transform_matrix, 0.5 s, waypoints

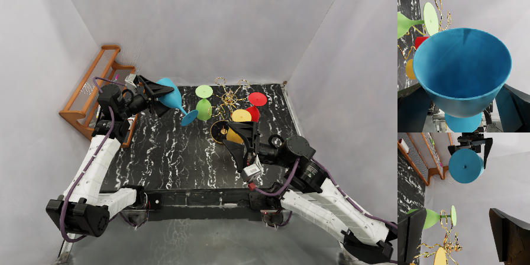R 147 -77 372, 26 96 4, 15 -8 99, 88. L 300 123 396, 63 -77 -7, -4 -12 99, 79. Camera -126 8 851, 51 2 -86, 0 -100 -3
right matrix: -0.954 0.145 0.263 0.147 0.253 -0.082 0.964 -0.077 0.162 0.986 0.041 0.372; gripper: 0.088
left matrix: 0.772 -0.041 0.634 0.300 0.626 -0.122 -0.770 0.123 0.109 0.992 -0.069 0.396; gripper: 0.079

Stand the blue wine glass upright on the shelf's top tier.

right matrix: -0.808 0.381 0.449 0.154 0.411 -0.182 0.893 -0.089 0.422 0.906 -0.009 0.335
left matrix: 0.657 -0.069 0.751 0.341 0.684 -0.366 -0.631 0.185 0.318 0.928 -0.193 0.397; gripper: 0.058
